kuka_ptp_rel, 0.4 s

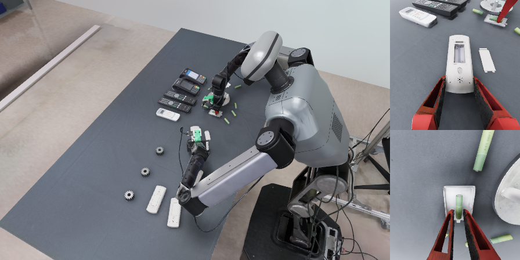R joints 13 136 -61 -29 -82 78, 348 -231 16, 0 0 -100, 1 -100 0, 14. L joints 1 144 -63 72 39 -37, 370 26 13, 37 -67 -64, -88 -48 0, 49. Camera 25 835 1167, 26 -59 -76, -91 -40 0

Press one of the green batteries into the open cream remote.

R: PTP_REL {A1 -0.15, A2 0.10, A3 -0.33, A4 -0.20, A5 0.13, A6 -0.18}
R: GRIP(13.1)
L: GRIP(5.4)
